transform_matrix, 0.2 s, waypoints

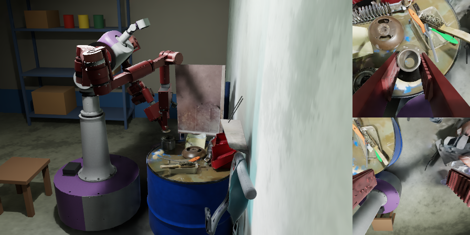R 384 -404 407, 2 -2 -100, 2 -100 2, 92. L 323 -13 210, 49 -18 -85, -35 -94 0, 24. Camera 572 -1778 923, -10 93 -34, 99 10 0
right matrix: 0.999 0.024 0.023 0.384 0.024 -1.000 -0.017 -0.404 0.023 0.017 -1.000 0.407; gripper: 0.092
left matrix: 0.798 -0.345 0.494 0.323 -0.296 -0.939 -0.177 -0.013 0.525 -0.005 -0.851 0.210; gripper: 0.024

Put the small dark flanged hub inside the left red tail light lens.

left matrix: 0.800 -0.341 0.494 0.444 -0.294 -0.940 -0.174 0.009 0.524 -0.006 -0.852 0.199; gripper: 0.000
